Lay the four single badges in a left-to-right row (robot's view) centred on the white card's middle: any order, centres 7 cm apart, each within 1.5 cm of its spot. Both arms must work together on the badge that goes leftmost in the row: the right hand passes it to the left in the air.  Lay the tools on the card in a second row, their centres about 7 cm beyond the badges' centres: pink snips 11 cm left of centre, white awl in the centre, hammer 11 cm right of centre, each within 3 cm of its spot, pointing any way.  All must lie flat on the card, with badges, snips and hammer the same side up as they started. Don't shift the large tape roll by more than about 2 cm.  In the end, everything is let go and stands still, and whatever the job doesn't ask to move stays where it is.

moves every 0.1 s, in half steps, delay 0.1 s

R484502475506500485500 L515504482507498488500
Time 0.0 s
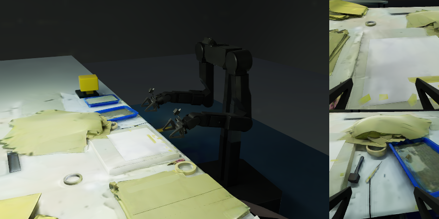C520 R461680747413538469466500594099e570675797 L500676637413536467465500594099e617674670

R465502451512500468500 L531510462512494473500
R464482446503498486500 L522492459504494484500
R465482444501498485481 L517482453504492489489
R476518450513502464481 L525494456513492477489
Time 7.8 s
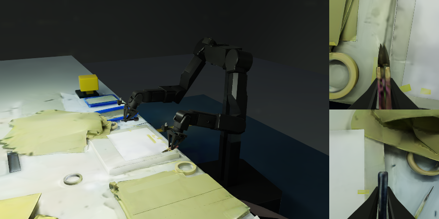C520 R435684700454585476457502590014e512655766 L505687614465590474442501581019e597664639

R489470438495488509490 L450480496501492503490
R490480417492480510490 L446480491499486502490
R491478403492478510490 L422470497499486504490e417478495
R489476404493480512490 L418470502499488504490e416474497
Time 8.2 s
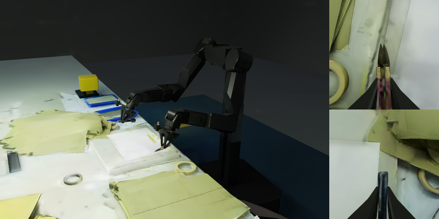C520 R432682690452582470448501585014e507650762 L495686616467590473437500577019e585663641

R487484408493480512490 L426480492497488501490
R490494411495478509490e468446454 L429488495499486502490
R494494430496484505490e471450464 L425492500499486502490
R494490449499488508490 L424494497501484503490
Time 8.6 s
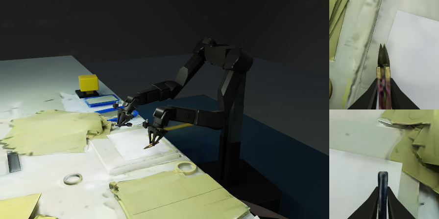C520 R429683675452578460437502578014e503643754 L480684618468590470431500572019e569658643

R497488452497490507490 L429494495502484501490
R501498458499492504490 L431496496500486500490
R499504463497494503490 L430498493500484500490
R498508471 L436498495501484498490
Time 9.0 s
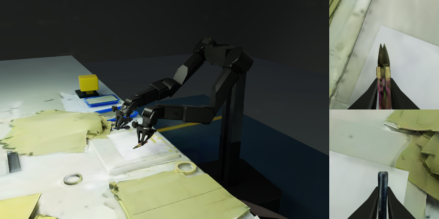C520 R427685670452577457434500575014e500637750 L465685620470589466425500566019e554652649

R500512477 L446494495503486499490
R502510473 L457496490504488501490
R504500472 L479516482504490501490
R503492474 L494528481504492500490
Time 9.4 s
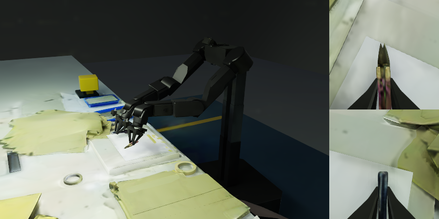C520 R426692670452577458434500575014e499634747 L454686622472589463422501562019e542644653

R503490474 L503528482504494500490
R506490477 L502518484504496500490
R508492478 L495504485503496503490
R508492478e496486488 L492498486502494505490
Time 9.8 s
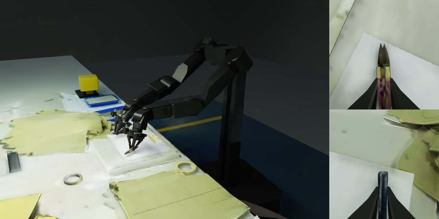C520 R425692669452577457434500575014e498632745 L455693620474589464421502562019e540643653

R508494478e496486488 L493494489505494504490
R502492488504496506490 L493496489505496504490
R500490489 L493496485502496505490
R501488485 L495496485503494503490
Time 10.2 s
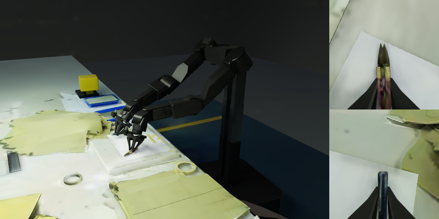C520 R426693668452576457433501575014e498631744 L454696620474589464421502562019e540642654

R504488484 L496494488503494503490
R503488486 L495494490503496503490
R503488486 L495494490505496504490e497488486
R502490488 L498494489505494504490e497488486
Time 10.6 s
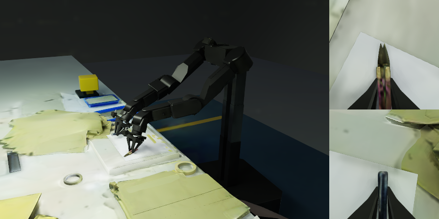C520 R426693668452577457433500575014e498631744 L454697621473589464421501561019e539641654

R502490490 L503492480
R500492494 L505494481
R497492497 L505492481
R499496497 L505492481
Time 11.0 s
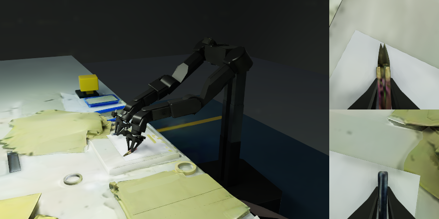C520 R427692667452576457433500574014e498631743 L453697622472590465421499561019e538640653

L503494482
L503494482
L503494486
L498494495
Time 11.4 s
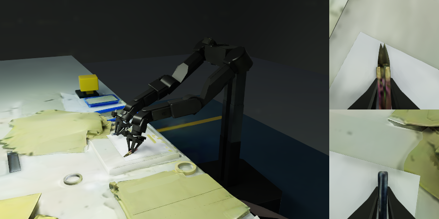C520 R427692666452576456433500574014e498631743 L454697620473590465420500560019e539640652

L496494500
L495494502
L495496502
L497498501
L497496503
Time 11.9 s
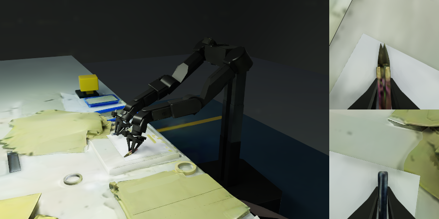C520 R427692666452576456433500574014e498631743 L454696619473590464420500560019e539640652

hold
hold
R498498499500498500524 L499500502500502500523
R498498499500500500524 L499500502500500500523
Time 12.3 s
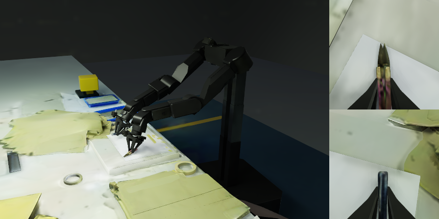C520 R427692666452576456433500574016e498630743 L454696619473590465420500560021e539640652

R499500504500500500518 L499500502500500500517
R504510506
R502512507
R500514511
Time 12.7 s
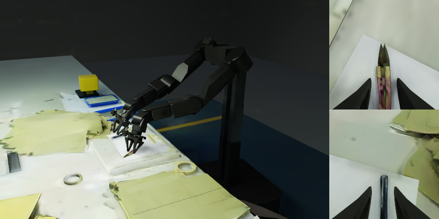C520 R426689665451575455432500574035e498630743 L454696619473590465420500560040e539640652

R500512511
R512490519 L506478507
R524468528 L512454515
R525446537495504507500 L515440512492506505500
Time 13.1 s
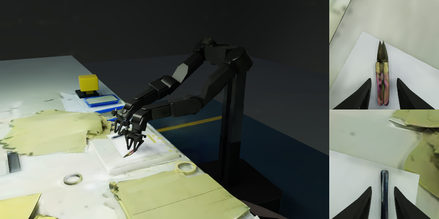C520 R429690667454578458433501574035e499634746 L454692621474591467419498559040e540641652

R523428541494510511500 L529452509492510504500
R527440542491514512500 L539472499491514507500
R528466551494520511500 L535482492490518511500
R525488552496518505500 L535494492491518507500
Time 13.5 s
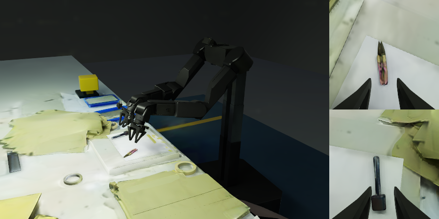C520 R434682677447576462442499581035e505647759 L457681623467588466425497566040e547647649

R524494556497520503500e524534545 L537500492491518507500
R518492566498526506500e524530543 L538500495490522511500
R521496559499520508500 L540504496492520510500
R531506554499520504500 L543508493491520507500
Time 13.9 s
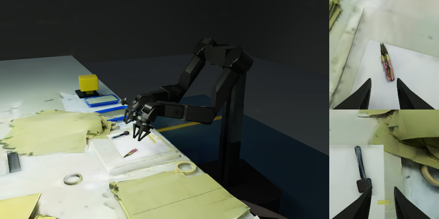C520 R438682690439574472458500591035e511655766 L462679622455583466435496576040e558653645

R532504559499524504500 L539500493490524509500
R523498553499522504500 L538500495493520508500
R524500556499522504494 L541506492493520508500
R523500564498526506494 L540504496492524510500
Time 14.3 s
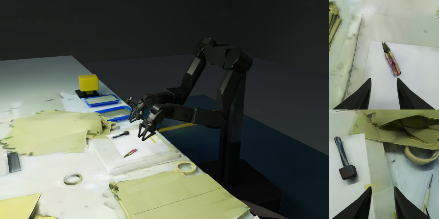C520 R444684702434573483475499597034e518661771 L467677621444577470449496586040e569657640

R523504560499524504500 L545506489491518507500
R523506560499522502500 L544506484491516507500
R523500564499524504500 L540502491493520508500
R522500566499524504500 L542504490493518506500
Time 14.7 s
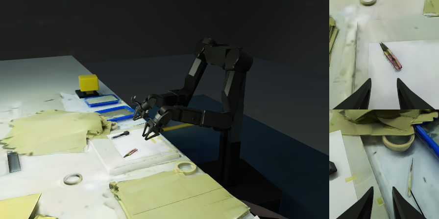C520 R449685713431572496493499600029e524665774 L472675621433570476464498593040e580658635

R522512568499522502500 L548504486492520510500
R517514570499522504500 L549502488491526512500
R511510551499514502500 L543510486492516504500
R498518527499506502500 L544506484492516505500
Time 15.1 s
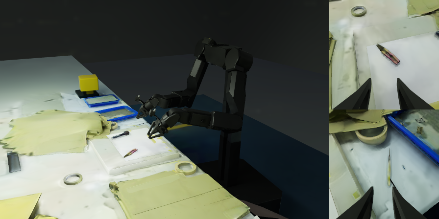C520 R453688726431572506509500600029e530668778 L479673619424563485481501598040e592656629

R484524513499506504500 L543496494489528513500
R486532508 L561504484488528510500
R492534499 L563508474488526508500
R497520490 L556504482488528508500
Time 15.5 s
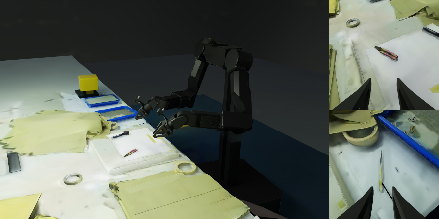C520 R450692730429570509513500599029e532669780 L485671619415553497501507600040e603652623

R502508490 L548504486491524507500
R501502492 L540512483492514504500
R500502494 L535516487495510502500
R500502494 L531518490496512500500
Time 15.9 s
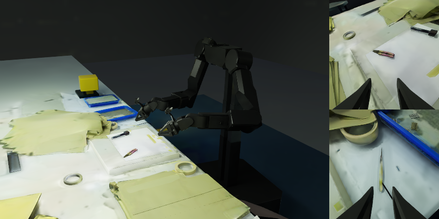C520 R450693730429570510513499599029e532669779 L491667618411545509517514597040e611645617

R501502492 L531520486496510499500
R500500494 L528518481494506498500
R500500496 L526520486496506499500
L528520489496506499500
